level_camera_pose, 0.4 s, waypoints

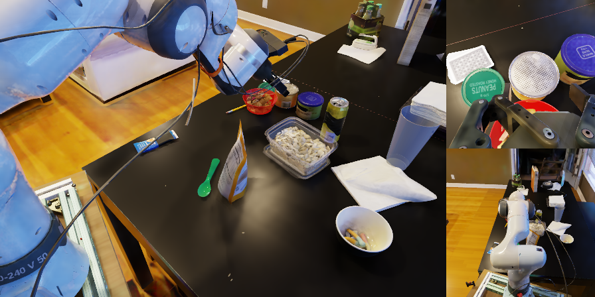R 195 551 938, 62 74 27, 39 0 -92, 88. Camera 623, -1 67 75, 100 1 0
R549638485562574527539500408088

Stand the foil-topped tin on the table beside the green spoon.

R552642488562573527541499409088
